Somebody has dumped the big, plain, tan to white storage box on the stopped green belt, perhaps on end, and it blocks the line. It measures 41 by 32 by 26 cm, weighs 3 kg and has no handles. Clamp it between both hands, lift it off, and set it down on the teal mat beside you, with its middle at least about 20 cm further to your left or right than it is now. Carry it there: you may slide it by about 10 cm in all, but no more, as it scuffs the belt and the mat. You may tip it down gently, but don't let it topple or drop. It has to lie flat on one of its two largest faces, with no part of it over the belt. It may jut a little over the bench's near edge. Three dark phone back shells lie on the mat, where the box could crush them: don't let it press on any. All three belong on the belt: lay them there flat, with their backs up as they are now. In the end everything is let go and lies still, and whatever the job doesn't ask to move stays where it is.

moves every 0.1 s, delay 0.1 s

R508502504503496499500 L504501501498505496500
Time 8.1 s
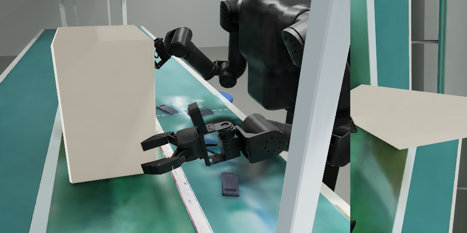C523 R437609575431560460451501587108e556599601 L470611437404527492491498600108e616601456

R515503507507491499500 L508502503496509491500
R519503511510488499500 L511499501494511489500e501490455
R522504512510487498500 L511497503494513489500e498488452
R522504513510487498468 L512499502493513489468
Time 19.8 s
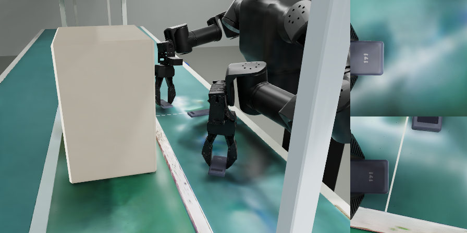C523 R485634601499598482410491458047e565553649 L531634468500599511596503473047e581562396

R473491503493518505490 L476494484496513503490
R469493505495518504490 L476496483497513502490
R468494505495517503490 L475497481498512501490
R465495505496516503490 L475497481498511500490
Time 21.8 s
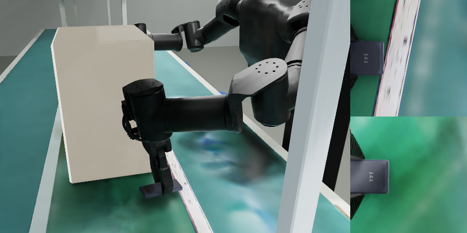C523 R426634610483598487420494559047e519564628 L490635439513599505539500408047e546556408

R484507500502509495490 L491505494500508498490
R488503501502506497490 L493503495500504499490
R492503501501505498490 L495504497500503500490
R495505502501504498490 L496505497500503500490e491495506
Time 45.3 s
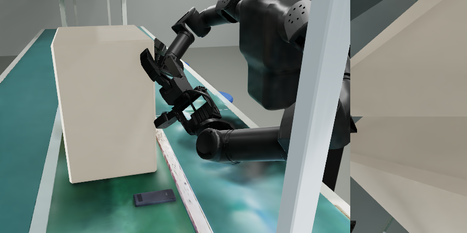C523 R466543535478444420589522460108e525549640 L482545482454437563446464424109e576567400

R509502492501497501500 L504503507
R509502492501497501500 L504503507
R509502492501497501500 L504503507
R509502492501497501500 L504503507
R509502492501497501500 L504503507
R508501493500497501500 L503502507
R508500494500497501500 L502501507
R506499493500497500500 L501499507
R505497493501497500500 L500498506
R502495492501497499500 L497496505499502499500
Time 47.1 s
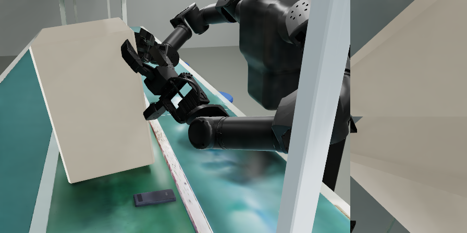C523 R453535532472449419591512461108e523546640 L469537479447441561442473423109e572563398

R486489486501497499500 L481490503499502498500
R485491485501497501500 L481492503
R486492485500497502500 L480493503
R485493485500497502500 L480493503
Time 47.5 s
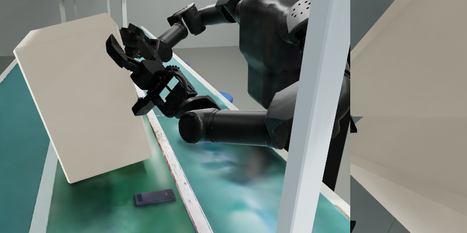C523 R444532529471451418591510461108e519546637 L460533476445442561441476423109e568562399

R485493485500496502500 L479494504499502500500
R485494484500496502500 L479495504e485507510
R485495484500497502500 L479496504e485507510
R486496483501497502500 L480496504499503499500
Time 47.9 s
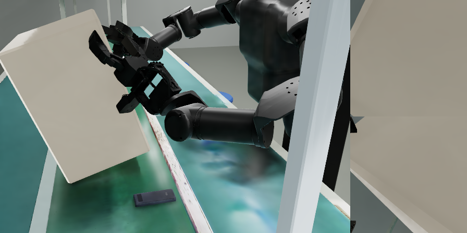C523 R434529527472450418591512461108e514549632 L450530474445442560441476423109e562563402

R485497483501497501500 L479497505499503499500
R485497483501497500500e488510482 L479498505499503498500
R486497483501496499500e488509482 L479498506499502498500
R496499486500496500500 L490500509498502499500
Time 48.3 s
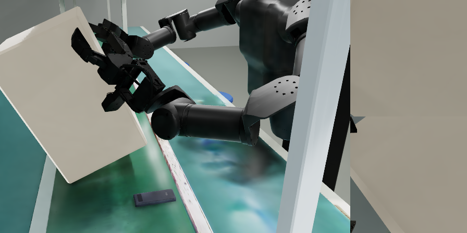C523 R424528524471451418591512461108e509551626 L440528471444443560440478423109e556564405

R498499486501497499500 L492500509499503498500
R497499485501497498500 L490500509499503497500
R499500486501496499500 L493501510499503498500
R502500486501496499500 L495501511499503498500
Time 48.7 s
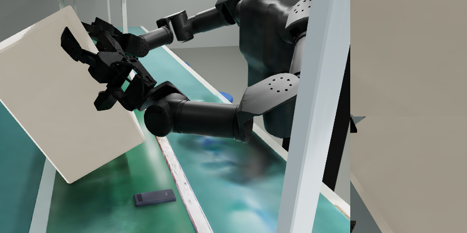C523 R419527522470451418592509461108e506552623 L434528469442444559440480423109e553563406

R501500486501496498500 L495501511499503498500
R504500487501496499500 L497501511499503499500
R506501487501496500500 L500502512499503499500
R507501487501496500500 L501502512499503499500
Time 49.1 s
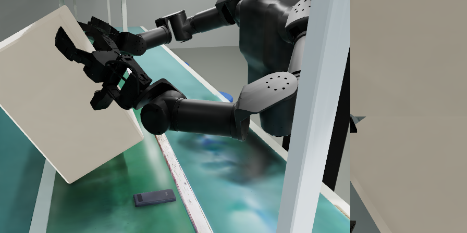C523 R416527522469453418592507461108e505552621 L431527469441445559439482423109e552563407

R510500486500496500500 L503500515498504500500
R514498485500495501500 L505499518498504501500
R514498485500495501500 L506499518499504501500
R516497484500495502500 L507498520499504501500
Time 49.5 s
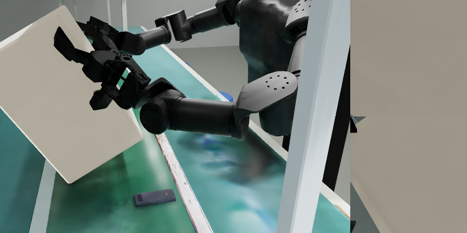C523 R415527521469453418592507461108e505552621 L431527468441446559439482423109e552562407

R518496482500494502500 L508497522499505502500
R518496483500494502500 L508497522498505502500
R518496483500494502500 L509497522498505502500
R518496483500494502500 L509497522498505501500
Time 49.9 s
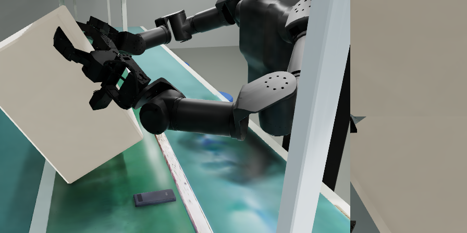C523 R415526521468453418592507461108e505552621 L431527468440445559439483423109e552562407

R518496483500494502500 L509497522498505501500
R518496483500494502500 L509497522498505502500
R518496483500494502500 L509497522498505502500
R518496483500494502500 L509497522498505502500
R518496483500494502500 L509497522498505502500
R520495481500494502500 L510496524498506502500
R521494479500494503500 L510495527498506502500
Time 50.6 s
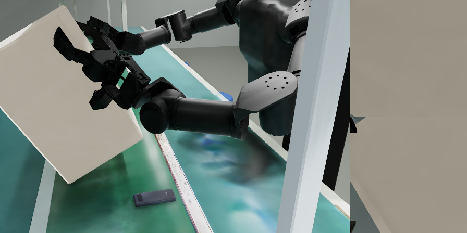C523 R415526521468453418592507461108e505552621 L431527468440446559439483422109e552562407

R524492478500493503500 L511493529498506503500
R526491477500492504500 L513491531498507503500
R527489477499492504500 L514489531498507504500
R527487478499492505500 L515487531499507504500
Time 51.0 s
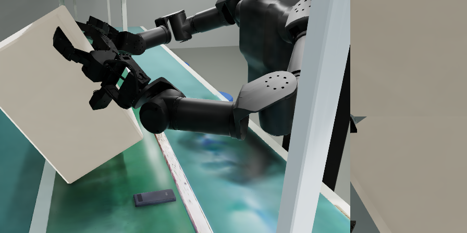C523 R414526521467453418592506460108e505552621 L430527468440446559439483422109e552562407

R529485479499492505500 L517485531499507504500
R531483479499492505500 L519484531499508505500
R533482480499492505500 L522483531498508505500
R533482480499492505500 L523482531498508505500
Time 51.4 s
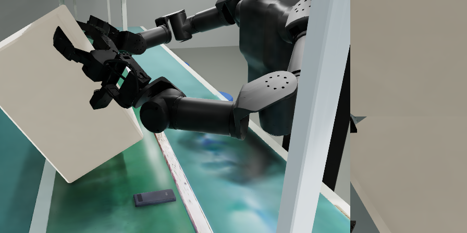C523 R415526521467453418591506460108e505551621 L431527468440446558440483422109e552562407

R533482480499492505500 L522481531498508505500
R533482481499492505500 L522480531498508505500
R535483481499492505500 L524480531499507505500
R536484481499492505500 L526480531499507505500
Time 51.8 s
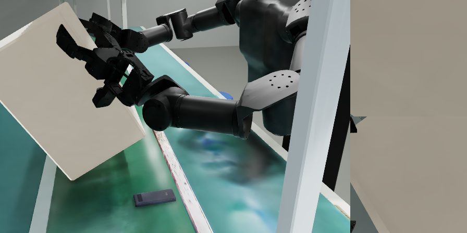C523 R417524522467453418591506460108e506550624 L433526469440446559439483422109e553561405

R537485482499492505500 L527482531498508505500
R537486483499492505500 L527485531498508505500
R537486483499492505500 L527485531498508505500
R538486483499493505500 L527485531499508505500
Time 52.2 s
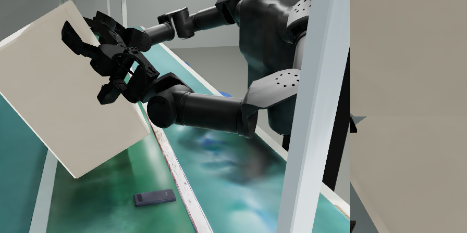C523 R421522522467453418591506460108e508549626 L436524469440446559439483423109e556560404

R538486483499493505500 L528485530499507505500
R538486484499492505500 L528485530498507505500
R534487483499492504500 L525485529498508505500
R534487483499492504500 L524486529498508505500
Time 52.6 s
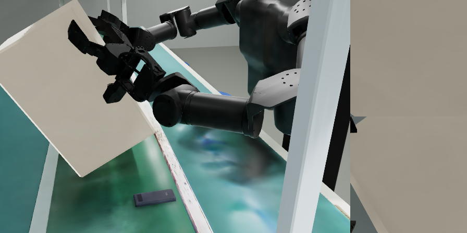C523 R425522523467452418591507459108e510548629 L439523470440446559439483423109e558560402

R535488484499493505500 L526486529499508504500
R537488484499493505500 L528486530499507504500
R537488485499493505500 L528487530499507505500
R537488485499492505500 L528487529498508505500
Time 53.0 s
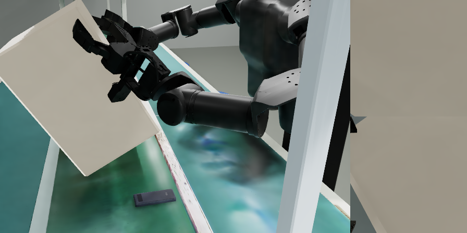C523 R428522524467452419591507459108e512547631 L442523471440446559439484423109e560559401

R537488485499492505500 L528487528498508505500
R538488485499493505500 L528486528499507505500
R538488485499493505500 L528486528499507505500
R537488485499492504500 L528486528499508505500
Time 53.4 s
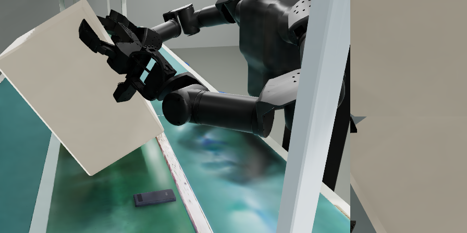C523 R432522525466452419591507458108e515546634 L446523471440446559438483423109e563558399

R537487485499492504500 L528486528499507505500
R537487486499493505500 L529486528499507505500
R538488486499493505500 L530486528498508505500
R537488486499493505500 L529486527498508505500
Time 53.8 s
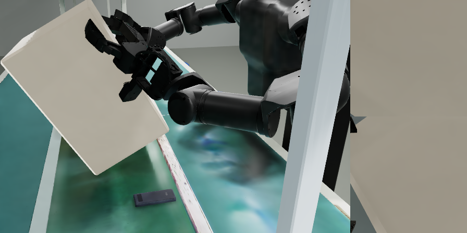C523 R435521525466453419591507458108e517545636 L450523472441446559438484423109e565558398

R537488486499492505500 L529486527499507505500
R537488487499492505500 L529486527499507505500
R537487487499493505500 L529486527499507506500
R538487487499493505500 L528486526499507506500
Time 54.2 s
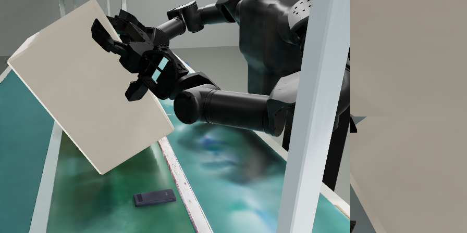C523 R439521526466453419591507458108e519543638 L453523473441446560438483423109e568557397

R538487487499493505500 L528486526499507505500
R538488487499493505500 L529486525499507505500
R537488487498492505500 L529486525499507505500
R537488487498492505500 L529487525499507505500
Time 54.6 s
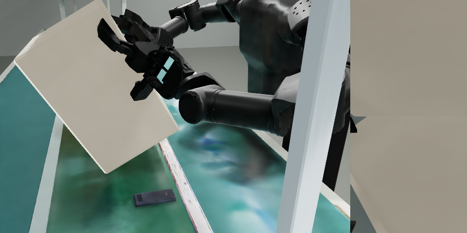C523 R443521527465453419590507458108e521541640 L457523474441446560438483424109e570556396

R537487487499493505500 L529486525499507505500
R538487488499493505500 L529486525499507505500
R537487488499493505500 L529486525499507505500
R537488488499493505500 L528486525499507505500
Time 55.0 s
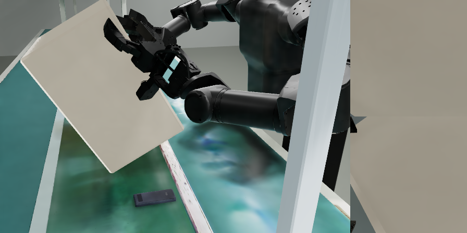C523 R447521528465453419590507457108e524540642 L461523475441446560437484424109e573555395

R537487488499493505500 L529486524499507506500
R537487488499492505500 L529486524499507506500
R537487488499492505500 L529486524499507505500
R538487488498493505500 L529486524499507505500
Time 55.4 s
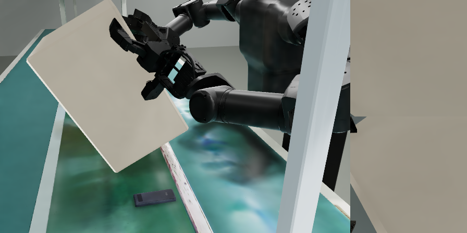C523 R451521529465453419590507457108e526538643 L464523475442446560437483424109e575554394

R538487488498493505500 L530486524499507505500
R538488489499493505500 L529486524499507505500
R537488489499493505500 L529486524499507505500
R537487489499492505500 L529486523499507506500
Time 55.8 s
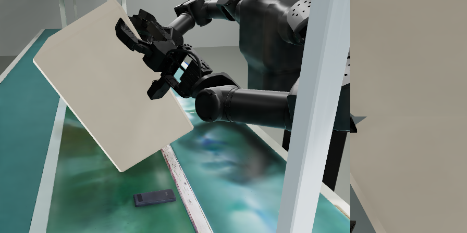C523 R455521530464453419590507456108e528536645 L468523476442446560437484424109e577553393

R537487488499492505500 L529486523499507506500e505503500
R538487489498493505500 L529486523499507505500
R538487489498493505500 L530486523499507505500
R538487489499492505500 L530486522499507505500
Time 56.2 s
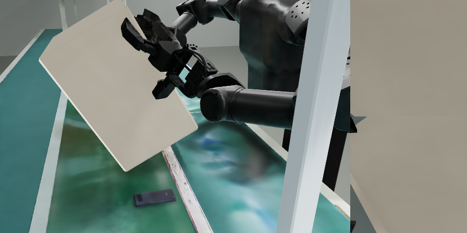C523 R458521530464453420590506456108e530535646 L471523477442446561436484425109e580553393

R538487489499492506500 L530486522499507505500
R538487489498493506500 L530486522499507506500
R537487489498493505500 L529487522499507506500
R537488489499493504500 L529487522499507505500
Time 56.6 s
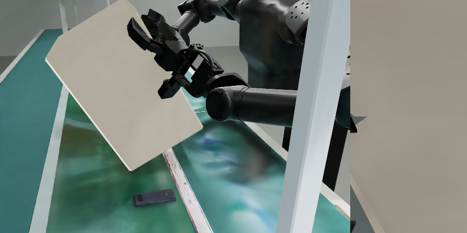C523 R462521531464452420589507456108e532533647 L475523477443446561436483425109e582551392

R537487490499493505500 L529486522499506505500
R537487490499492505500 L530486522499506505500
R537487490498492505500 L530486522499507505500
R537487490498493505500 L530487522499507505500
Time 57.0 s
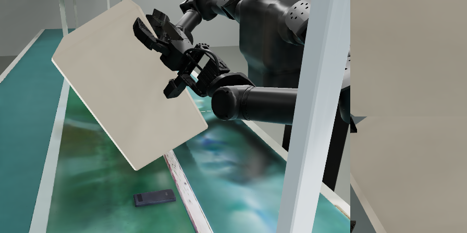C523 R466521532464453420589507456108e534531648 L479523478442446561436483425109e585550391

R537487490499493505500 L529487521499507506500
R538487490499493505500 L529487521499507506500
R537487490498492505500 L529486521499507505500
R537487490498492505500 L529486521499506505500
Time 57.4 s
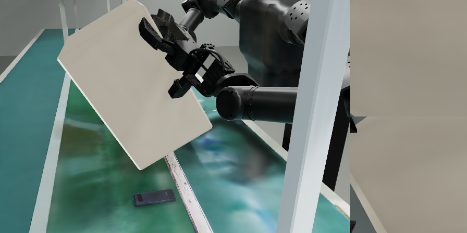C523 R470521533463453420589507455108e536528649 L482523479443446562435483426109e587548391

R537487490499493505500 L530486521500506505500
R537487490499493505500 L530487521500507505500
R537487491498492505500 L530487521499507505500
R537487491498492505500 L530487521499507506500
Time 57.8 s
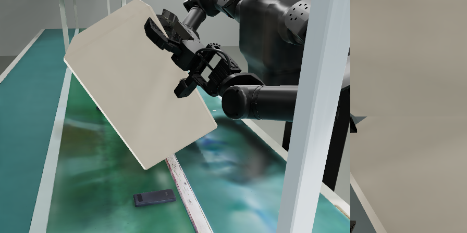C523 R474522534463453420589507455108e538527650 L486523480443446562435483426109e589547390

R537487491498493505500 L530486521499507506500
R537487490498493505500 L529487520499507505500
R537487490498492505500 L529486520499507505500
R537487491499492505500 L530487520499507505500
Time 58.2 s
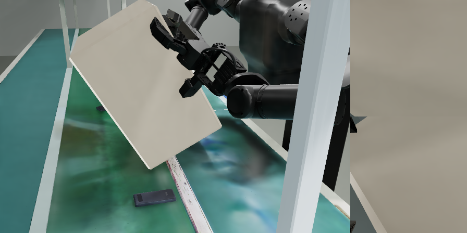C523 R477522534462453420589507454108e540525650 L490523480443446562435483426109e591545390

R537486491499493505500 L530487521500507505500
R537486491498493505500 L530487521500506506500
R537487491498492505500 L530487520499506506500
R537487491498492505500e499493499 L530486520499507505500
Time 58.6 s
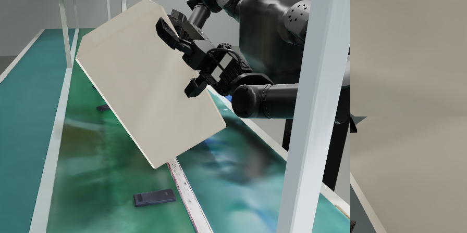C523 R481522535462453420589507454108e542522651 L493523481443446562435483426109e593544390

R537487491498493505500e499492499 L530486520499507505500
R537487491498492505500 L530486520500507505500
R536487491498492505500 L529487519500507505500
R536487491498492505500 L530487519499507506500
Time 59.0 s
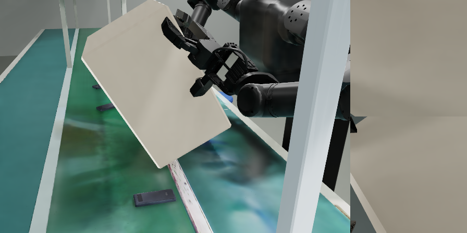C523 R485522536462453420588507454108e543520651 L497523482444446562434483426109e595541390

R537487491498492505500 L530487520499507506500
R537487492499493505500 L530488520499507505500
R537488492499493505500 L531488520499507505500
R536488492498492504500 L531488520499507505500
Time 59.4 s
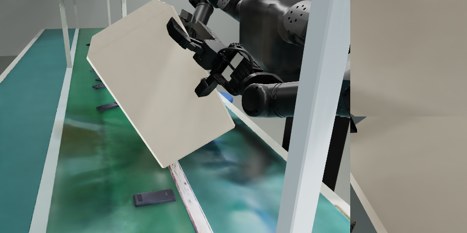C523 R489522537462453420588507453108e544518651 L500523483444446563434483427109e597540390

R535488492498492504500 L530487519500507505500
R536488492498493505500 L530487519500507506500
R535487492498493505500 L529487519500507506500
R533489492498492504500 L527489519499506505500
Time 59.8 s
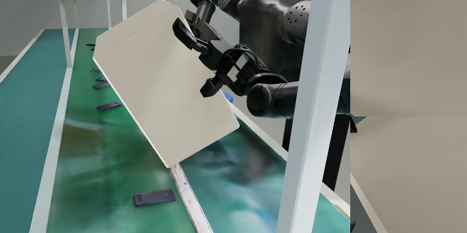C523 R493522538461453421588507453108e546516651 L504524483444446563434483427109e598538389

R532490491498492505500 L527490519499506505500
R531491491498492505500 L526491518500507505500
R530491491498492505500 L525491518500507506500
R530491492498492505500 L525491518499507506500
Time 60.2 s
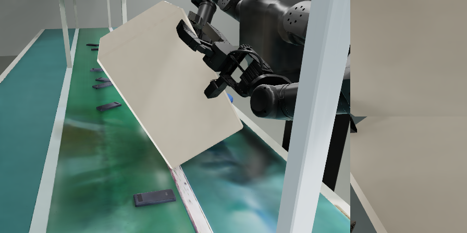C523 R495523538461453421588507453108e546516651 L507525484444446563434484427109e599537390

R530493491498493505500 L524492518499507505500
R528494491498493504500 L521493517499506505500
R524495490499492504500 L519494516499506505500
R522495491499493504500 L516494515498506504500
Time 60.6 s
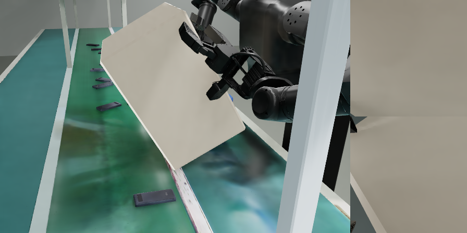C523 R497525538460453421588506452108e546516651 L508526484444446563434484427109e599538390

R520496491500493504500 L514496513498505504500
R519497491500494503500 L513497513498505503500
R517498492500494503500 L512497512499504503500
R514499493500495502500 L510498510499504502500
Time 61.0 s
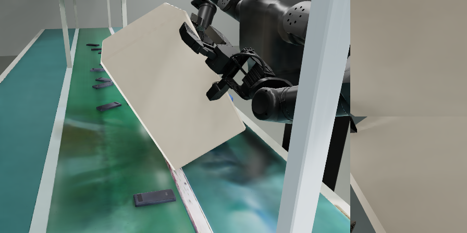C523 R497525539461453421588506453108e546517651 L508526484445445563434483427109e599538390

R515499492501495503500 L510498511498504502500
R515499492501495503500 L510498511498504502500
R515499492501495503500 L510498511498504502500
R515499492501495503500 L510498511498504502500
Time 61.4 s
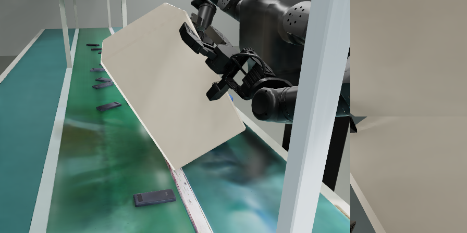C523 R497525539461452421588506453108e546517651 L508526484445445563433483427109e599538390

R515499492501495502500 L510498511498504502500
R515499492501495502500 L510498511498504502500
R515499492501495503500 L510498511499504502500
R514498492501495502500 L510498511499503502500
R514498492501495502500 L510498511498503502500
R515498492500495502500 L510498511498504502500
R515498492500496502500 L510498511498504502500
R515498492500496503500 L509498511499504502500
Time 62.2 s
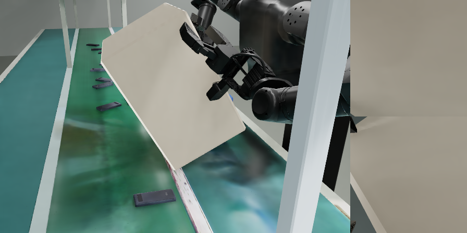C523 R497525539461453421588506453108e546517651 L509526484445445563434483427109e599538390

R515499492501495503500 L509498511499504502500
R515498492501495502500 L510498511498504502500
R515498492501495502500 L510498511498504502500
R515498492500495502500 L510498511498504502500
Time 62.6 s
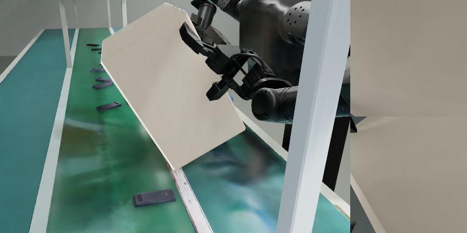C523 R497525539461453421588507453108e546517651 L509526484445445563433483427109e599538390

R514498492500495502500 L509498511499503502500
R514498492500495502500 L509498511499503502500
R515498492501495503500 L510498511498504502500
R515498492501495503500 L510498511498504502500
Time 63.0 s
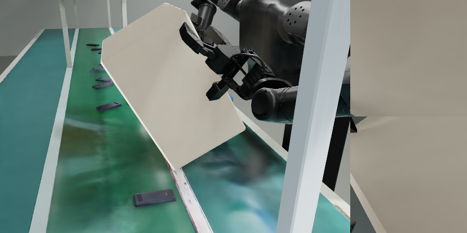C523 R497525539461452421588506453108e546517651 L508526484445445563434483427109e599538390

R515499492501495503500 L510498511498504502500
R515498492501495502500 L510498511498504502500
R515498492501495502500 L510498511498504502500
R515498492500495502500 L510498511498504502500
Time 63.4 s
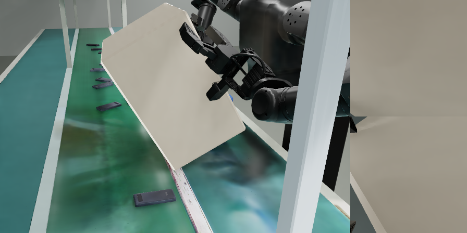C523 R497525539461453421588506453108e546517651 L508526484445445563433483427109e599538390

R514498492500495503500 L509498511499504502500
R514498492500495503500 L510498511499504502500
R515499492501495503500 L510498511498504502500
R515499492501495502500 L510498511498503502500
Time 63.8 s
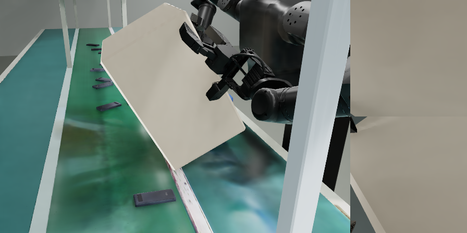C523 R497525539461452421588506453108e546517651 L508526484445445563433483427109e599538390

R515498492501495502500 L510498511498503502500
R515498492501495502500 L510498511498504502500
R515498492500495502500 L510498511498504502500
R515498492500495502500 L510498511498504502500
R515498492500495502500 L510498511498504502500
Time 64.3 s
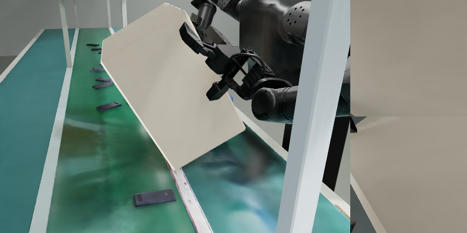C523 R497525539461453421588506453108e546517651 L508526484445445563433483427109e599538390

R515498492501495503500 L510498511498504502500
R515498492501495503500 L510498511499504502500
R512498493501495502500 L507498509499504501500
R509498493501495501500 L505498508498503500500
R504498492501496500500 L499497507498503499500
R499497490502496498500 L494497507499503498500
R492497488502496496500 L487497506500503497500
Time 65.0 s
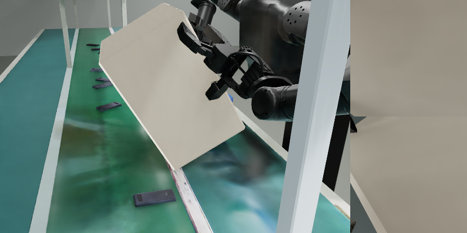C523 R495525538461454420589505454108e546516651 L506526484444447563433485428109e599537390

R488497487502496496500 L483496506500503496500
R485497486502496495500 L480497506499504495500
R483497485501495494500 L478498506499504494500
R483498484501495494500 L477499506500504494500
